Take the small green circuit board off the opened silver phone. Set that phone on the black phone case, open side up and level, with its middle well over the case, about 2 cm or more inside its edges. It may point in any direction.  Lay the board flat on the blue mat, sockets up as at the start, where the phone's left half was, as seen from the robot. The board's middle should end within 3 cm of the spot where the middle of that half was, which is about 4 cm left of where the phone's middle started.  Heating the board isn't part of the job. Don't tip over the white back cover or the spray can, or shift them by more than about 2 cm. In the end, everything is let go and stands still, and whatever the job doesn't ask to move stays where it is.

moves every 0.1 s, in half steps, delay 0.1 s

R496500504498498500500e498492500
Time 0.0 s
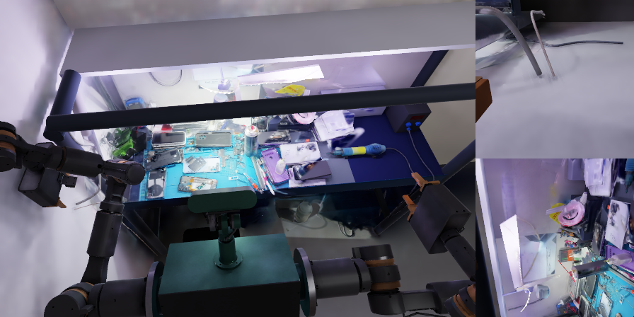C557 R610673339494533594505594467072e678691266 L373691349497600498503498400072e419681360

R481500511492496496500e494468498
R463502520483492491500e488436497
R446506533475488488500e480410503
R431512544471484488500e469388514
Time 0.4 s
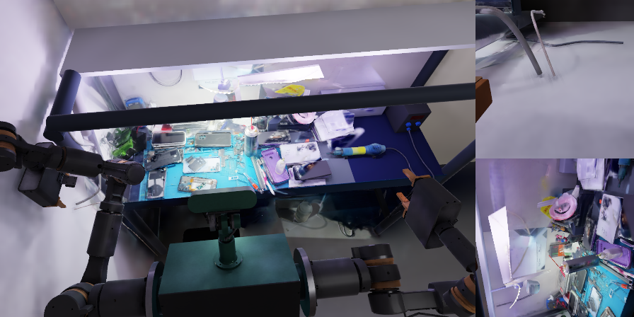C557 R603673344490544589512590457072e675679267 L373691349497600498503498400072e419681360

R416522555463482488500e456370529
R404536564459480487500e439356550
R391550572457480487500e423352573
R385566573457480489500e406360596
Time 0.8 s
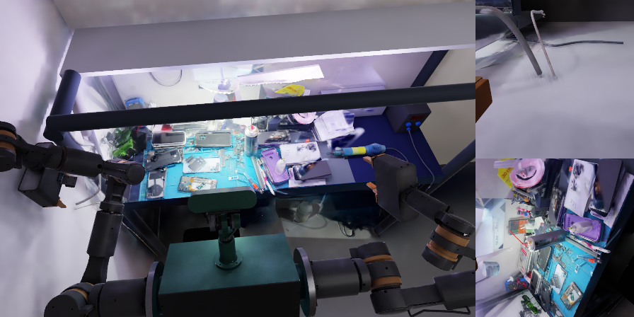C557 R582680357482569570528572436072e662652278 L373691349497600498503498400072e419681360

R377586577456480493500e391374620
R375604575456482493500e377396639
R372620568458482493500e364420652
R370634558462484498500e356450656
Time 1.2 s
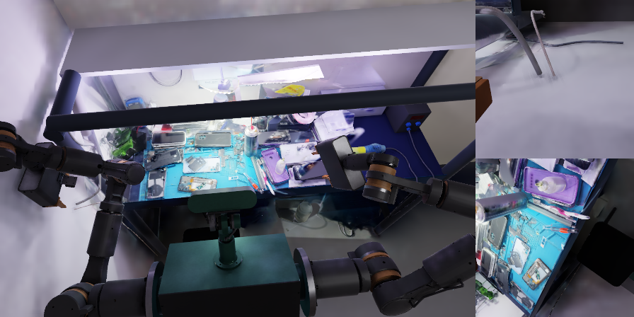C557 R553702373476588541541548422072e638630305 L373691349498600498503498400072e419681360

R379642545468486498500e357480650
R384646533472484498500e357504642
R391642517476486501500e366524624
R402632504480488501500e377538607
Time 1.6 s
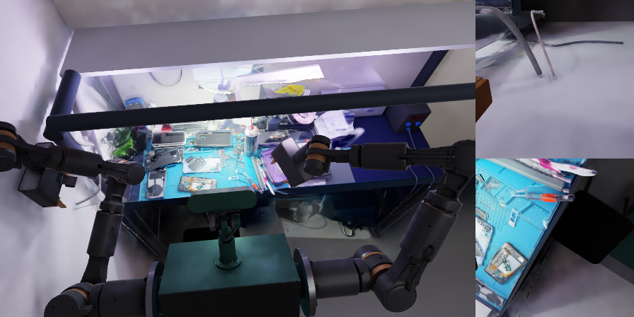C557 R527732381472594518550531419072e609628334 L373691349498600498503498400072e419681360

R416616495484488501500e395542584
R432594490488490501500e414540561
R453568487492494500500e437532540
R474540492496496500500e465520522
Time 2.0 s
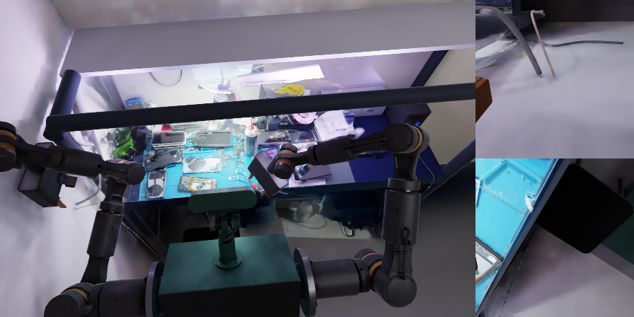C557 R512753379470595507556524420072e591635349 L373691349498600498503498400072e419681360

R490514497e488506507
hold
hold
hold
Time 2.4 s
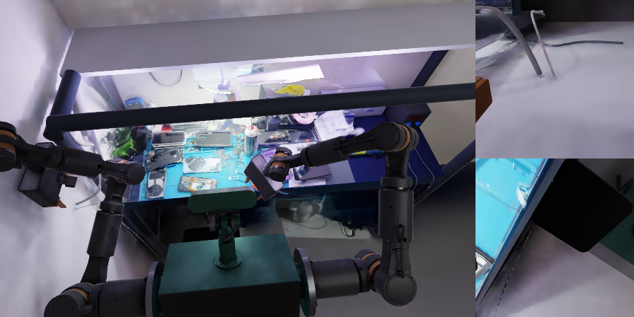C557 R511755379470595506556523421072e587637352 L373691349498600498503498400072e419681360

hold
R498500504e496502502
R489502513500500498500e488506507
R478504529502500496500e477514515
R467506540504498494500e467522520
R457508545502498494500e456530525
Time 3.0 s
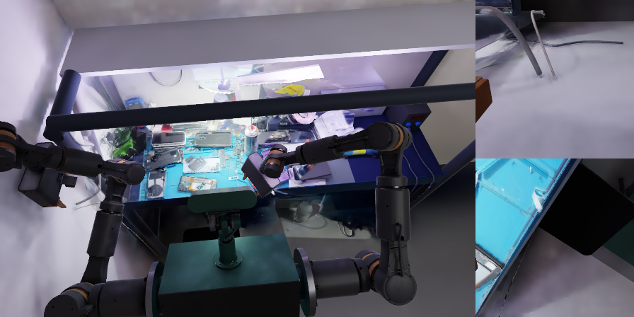C557 R507755385472596508557523421072e582640355 L373691349498600498503498400072e419681360

R445510549502498494500e448536527
R437510554504498494500e440544528
R431512548502498494500e436550526
R425512542498500496500e432554524
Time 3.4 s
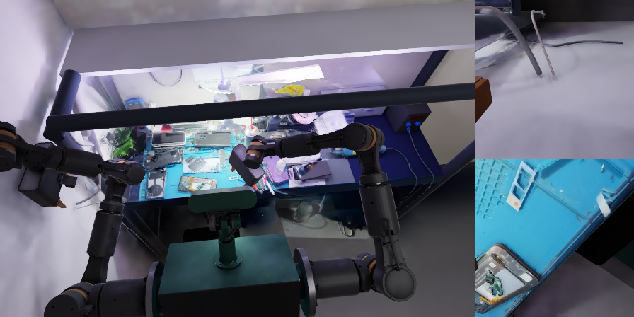C557 R496757395476597509558522422072e573647359 L373691349498600498503498400072e419681360

R422512535496500496500e431558520
R422510529496502496500e431562516
R425512519494504498500e433562510
R431514508492504500500e436560504
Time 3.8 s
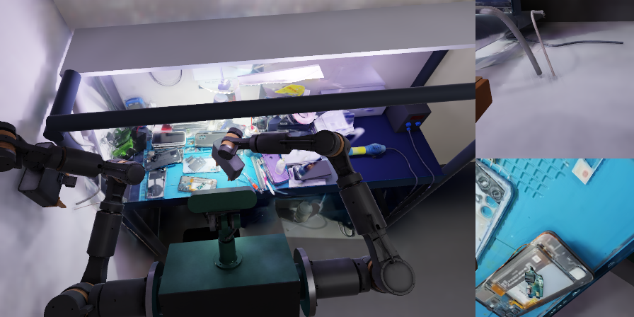C557 R480760402480598507558517421072e558660364 L373691349498600498503498400072e419681360

R438516500490506499500e438558500
R444514493488506499500e442558494
R451514487486506499500e446554493
R461514484486506499500e453546489
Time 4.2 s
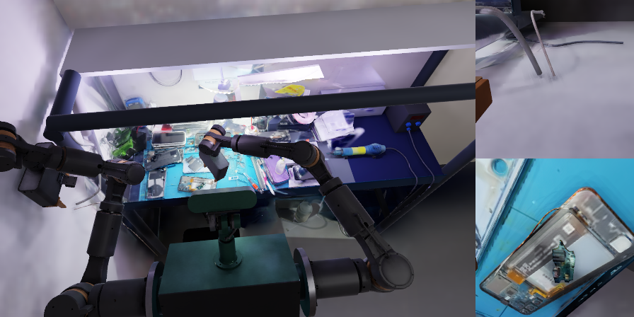C557 R467763402482598499555509417072e544673363 L373691349498600498503498400072e419681360

R469514482488506501500e461536488
R477510483490504499500e471528490
R485508487492502500500e476524493
R489506489494502502500e486512495
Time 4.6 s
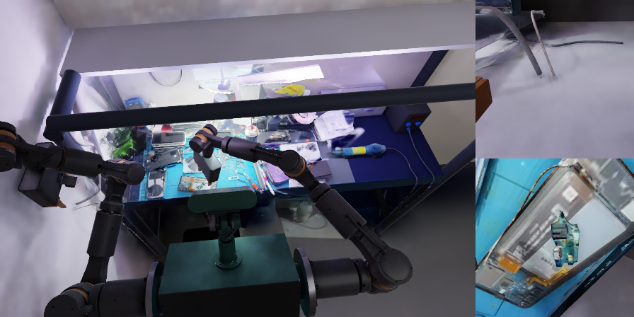C557 R461765399481598492552502415072e537680361 L373691349498600498503498400072e419681360

R498502498e496504498
hold
hold
hold
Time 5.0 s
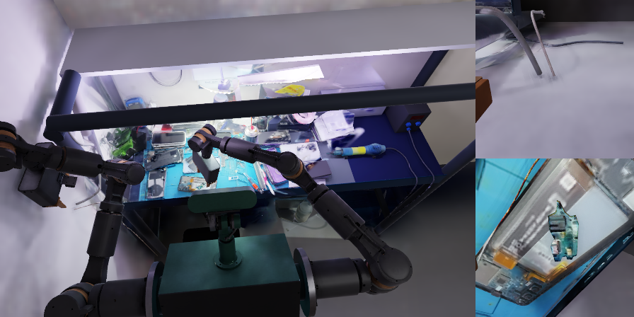C557 R461765398481598491551502414072e535682361 L373691349498600498503498400072e419681360

hold
R494514494502498498500e492508496
R485542483502496496500e480524493
R483546481500496498500e478528493
R491522487e490514495
R498504498
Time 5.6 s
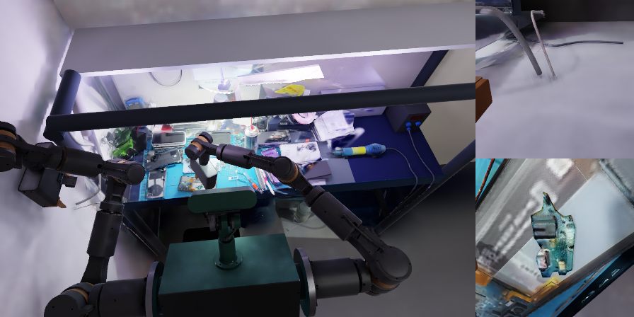C557 R459773395483598490554501416072e533685360 L373691349498600498503498400072e419681360

hold
hold
hold
R500502502500498500460
R500502502502498498460
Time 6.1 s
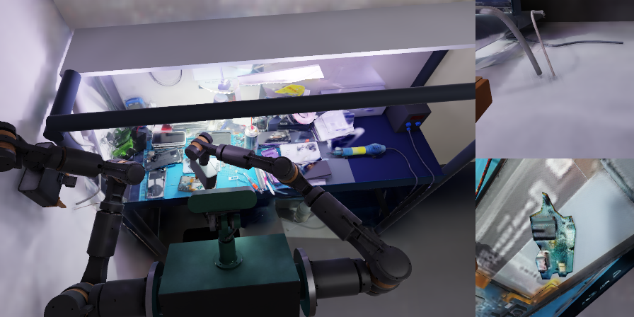C557 R459772396483598491554501416063e533685360 L373691349498600498503498400072e419681360

R498502502502500500466
R500504502500500500478
R500504502500500498489e487502487
R500504500e487500487
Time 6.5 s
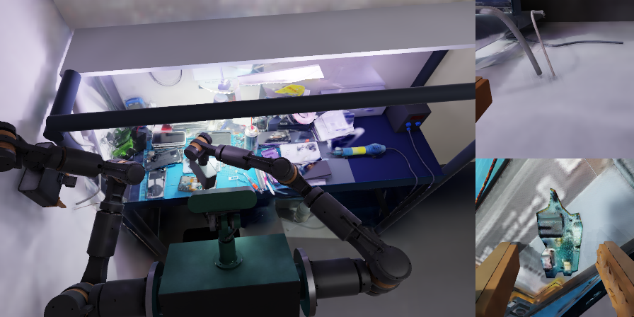C557 R458773396483598491554502416033e532685359 L373691349498600498503498400072e419681360

hold
R502504502
R500504502
hold
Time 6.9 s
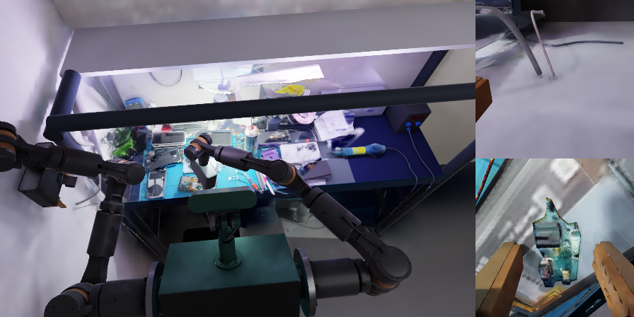C557 R458774396484598491553501416031e531686358 L373691349498600498503498400072e419681360

R500504500
R500506500
hold
R500502502
R500504502
R500506500
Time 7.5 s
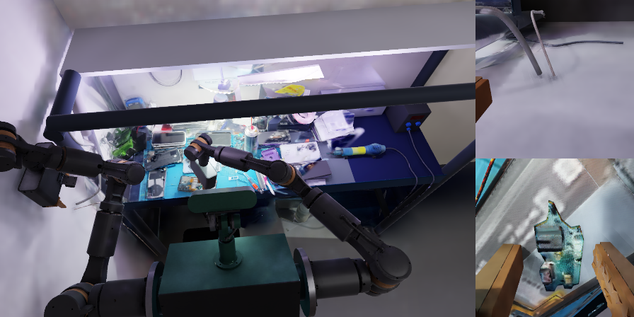C557 R458774396484598491553501415031e531686358 L373691349498600498503498400072e419681360

R500500500
R500500500
hold
R502500502
R500498500
R500496500
hold
R500502500
hold
R502502500500500500495
R502500502500500500495
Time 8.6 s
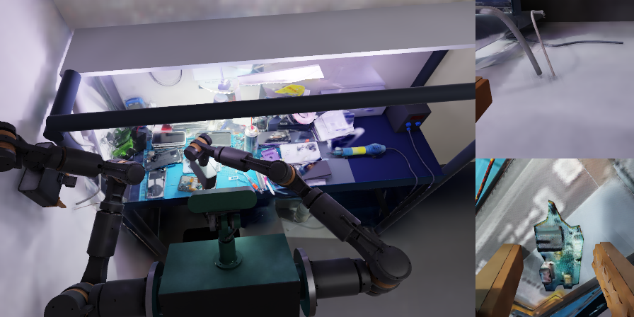C557 R458774396484598491554501416030e531686358 L373691349498600498503498400072e419681360

R498500500500500500493
R498502500500500500493
R500502500500500500493
R500500500500500500493
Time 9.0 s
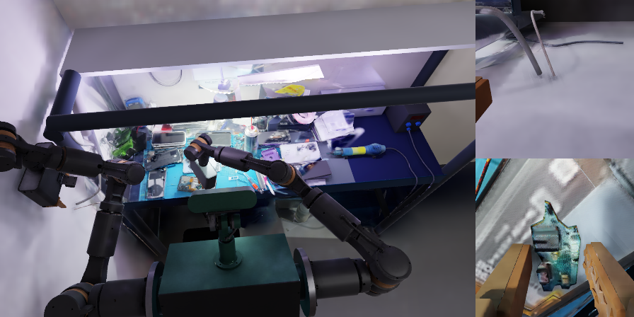C557 R458774396484598491553501415022e531686358 L373691349498600498503498400072e419681360

R500500500500500500493
R500500500500500500493
R500500500500500500495
R500500500500500500495
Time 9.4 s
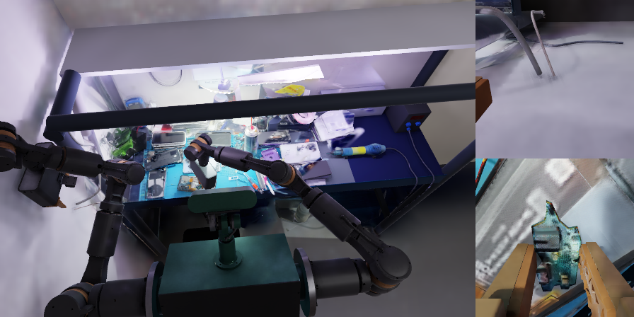C557 R458774396484598491553501415019e531685358 L373691349498600498503498400072e419681360

R504480500500500500506
R508462498
R524450497
R538446496
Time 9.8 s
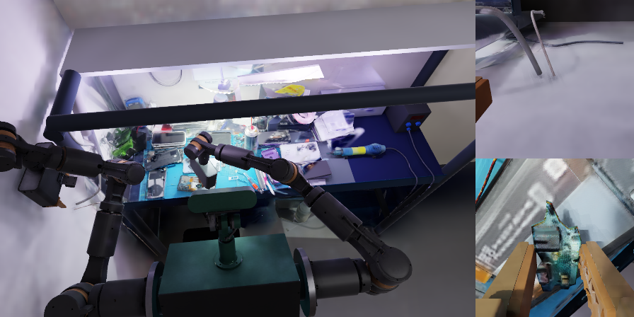C557 R460770395484598491554501416019e533682358 L373691349498600498503498400072e419681360

R526466502
R508490502
hold
hold
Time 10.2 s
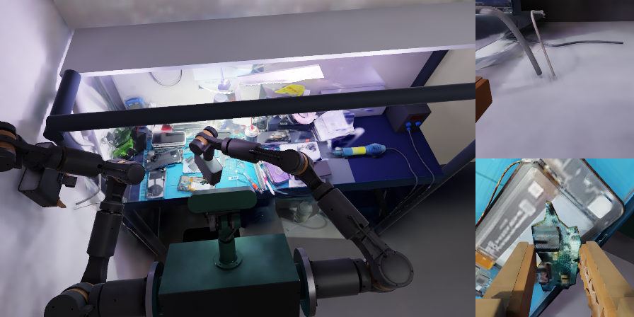C557 R464764395484598491554501416019e539673360 L373691349498600498503498400072e419681360

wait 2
R500500502e500498500
R506500508506500500500e506488500
R513500513512498499500e516474499
R523498517516496499500e522464497
R531496520520498501500e530454496
R543496521520498499500e534446494
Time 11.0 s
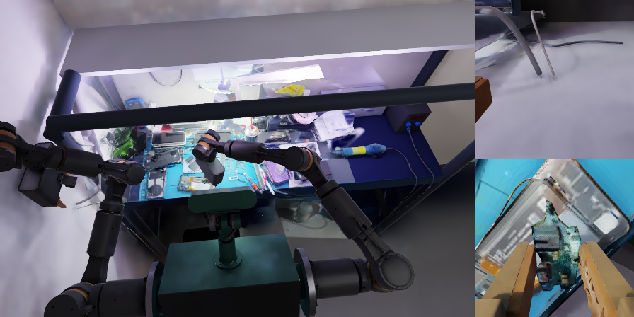C557 R467764397483599501555510417019e542669359 L373691349498600498503498400072e419681360

R553498517518498499500e537446490
R562500510518500501500e539440484
R570500504516502501500e541440480
R576498501512502501500e539444478
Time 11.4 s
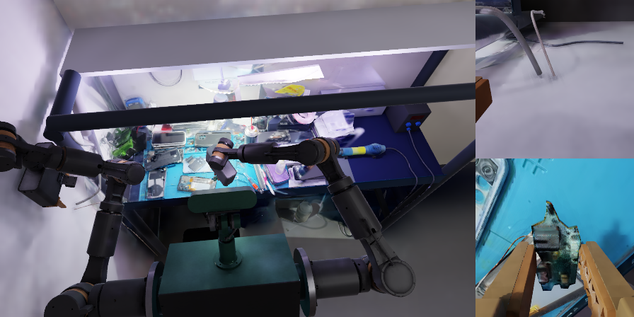C557 R478764400482597514555522420019e550657357 L373691349498600498503498400072e419681360

R574498495508502502500e537448478
R569498492506504502500e535454478
R559498490504506502500e529464480
R543498489e521472483
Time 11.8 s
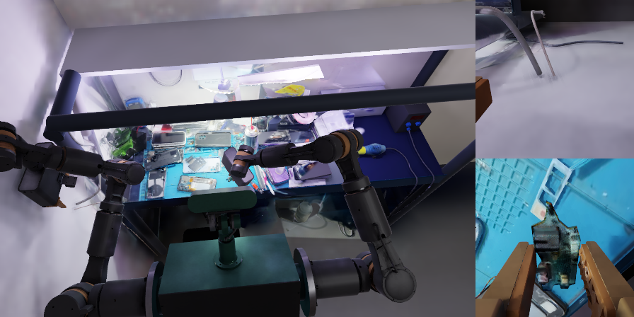C557 R494764398480596520552528420019e558646352 L373691349498600498503498400072e419681360

R526498494502502502500e513484491
R510498501e506494496
hold
hold
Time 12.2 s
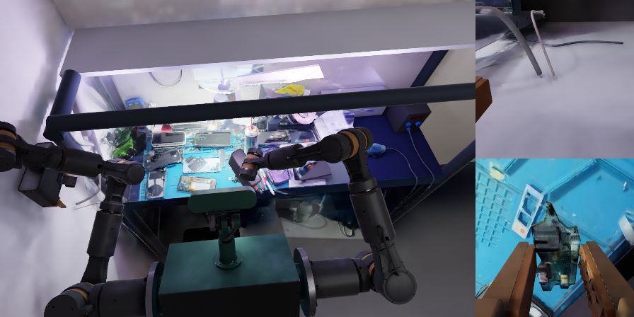C557 R497764396480596521552529419019e560643351 L373691349498600498503498400072e419681360

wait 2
L506508506502506500500e506508500
L521530519506522502500e526530500
L540558535512544505500e550560495
L557582544518562507500e571584488
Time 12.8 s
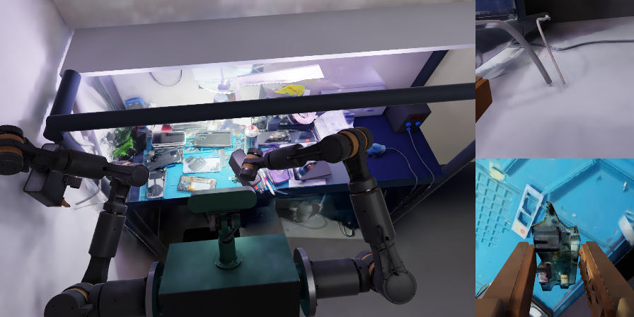C557 R497764396480596521552529419019e560643351 L378698354496600504485504401072e425688359

L573596545522572507500e584600475
L586604537524580507500e591606459
L593604524526582508500e591604445
L596596510526580508500e588596431
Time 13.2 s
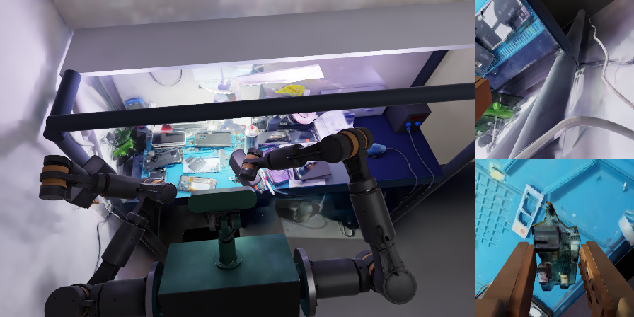C557 R497764396480596521552529419019e560643351 L393716361498597523437516424072e440705353

L588580497526570506500e577580427
L577564489524558503500e562562432
L557544483518542503500e546544443
L535524486510524503500e528524464
